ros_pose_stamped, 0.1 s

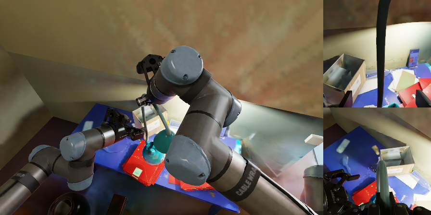R 410 119 594, 45 33 -83, 60 -80 0, 15. L 423 190 424, 74 -41 -53, -44 -89 7, 88. Camera -20 13 1039, 67 11 -73, 16 -99 0
right_pose: {position: {x: 0.4104, y: 0.1195, z: 0.5938}, orientation: {x: -0.907, y: -0.303, z: -0.277, w: 0.091}}
right_gripper: {position: 0.0145}
left_pose: {position: {x: 0.4235, y: 0.1904, z: 0.4237}, orientation: {x: 0.855, y: -0.180, z: 0.465, w: 0.141}}
left_gripper: {position: 0.0876}

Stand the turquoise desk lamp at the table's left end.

right_pose: {position: {x: 0.4104, y: 0.1196, z: 0.5939}, orientation: {x: -0.907, y: -0.303, z: -0.277, w: 0.091}}
right_gripper: {position: 0.0000}
left_pose: {position: {x: 0.4278, y: 0.1881, z: 0.4204}, orientation: {x: 0.856, y: -0.180, z: 0.463, w: 0.141}}
left_gripper: {position: 0.0476}
